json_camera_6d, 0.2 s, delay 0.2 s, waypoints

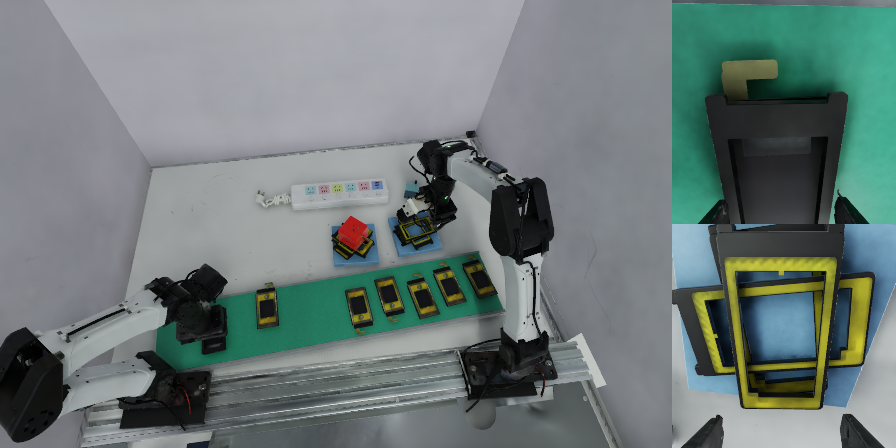R 272 -18 1075, 3 56 83, -31 -78 54, 68. L -305 267 931, 5 52 85, 98 -19 6, 61. Camera 967, -3 -54 -84
{"right": {"position": [0.272, -0.018, 1.075], "rotation": [-0.950, 0.271, -0.154, -0.311, -0.783, 0.539], "gripper": 0.068}, "left": {"position": [-0.305, 0.267, 0.931], "rotation": [-0.191, -0.834, 0.517, 0.980, -0.188, 0.059], "gripper": 0.061}}

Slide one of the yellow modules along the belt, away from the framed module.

{"right": {"position": [0.272, -0.018, 1.074], "rotation": [-0.950, 0.272, -0.151, -0.310, -0.788, 0.533], "gripper": 0.068}, "left": {"position": [-0.305, 0.249, 0.903], "rotation": [-0.198, -0.875, 0.441, 0.973, -0.229, -0.017], "gripper": 0.075}}
